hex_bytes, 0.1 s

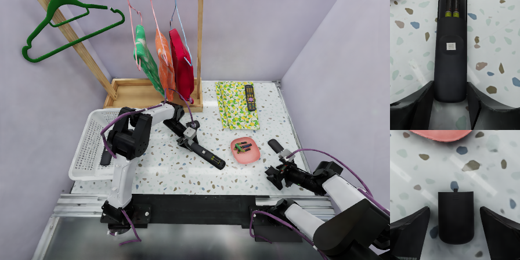R 376 684 141, -46 70 55, 77 0 63, 69. L -1 684 274, 74 44 -51, -56 -2 -83, 46. Camera 703, 0 88 47, 100 0 0

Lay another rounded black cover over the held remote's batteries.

800800800800800800A75800800800800800800FF3
